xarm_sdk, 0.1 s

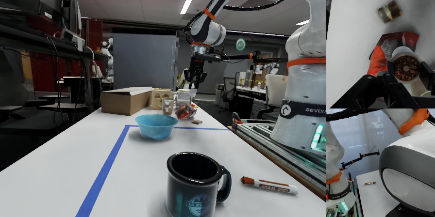R 252 -421 191, 5 -1 -100, 97 24 5, 40. Camera 500 466 258, -9 -97 -22, -100 8 6
arm.set_servo_cartesian([251.7, -421.3, 191.3, 177.4, 1.1, 103.6])
arm.set_gripper_position(384)

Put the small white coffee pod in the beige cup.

arm.set_servo_cartesian([315.4, -481.7, 183.7, 179.7, -0.4, 103.8])
arm.set_gripper_position(5)
